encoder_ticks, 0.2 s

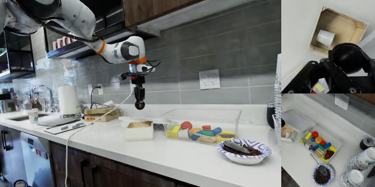R joints 11 25 -14 -91 10 116 34, 680 6 165, 0 6 -100, 63 77 5, 49. Camera 0 -520 279, 80 60 -6, 59 -80 -10
2178,2336,1885,1013,2157,3368,2430,49

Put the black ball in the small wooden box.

2216,2291,1871,947,2119,3393,2520,10
